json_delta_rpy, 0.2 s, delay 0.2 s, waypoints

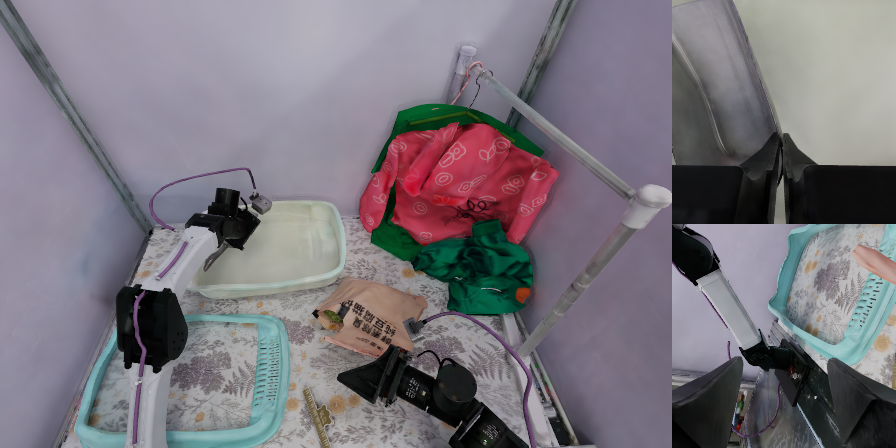R 153 -84 220, 55 83 -10, 31 -31 -90, 65. L 589 197 119, 62 -18 -76, -58 -76 -29, 3. Camera -54 -48 873, 67 -3 -74, -5 -100 -1

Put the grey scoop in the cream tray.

{"right": {"position": {"x": 8.4, "y": -35.1, "z": 10.7}, "rotation": {"roll": 6.3, "pitch": 21.6, "yaw": -7.2}}, "left": {"position": {"x": 0.3, "y": -6.5, "z": -68.9}, "rotation": {"roll": 0.6, "pitch": 2.0, "yaw": -1.9}, "grip": 0.00}}
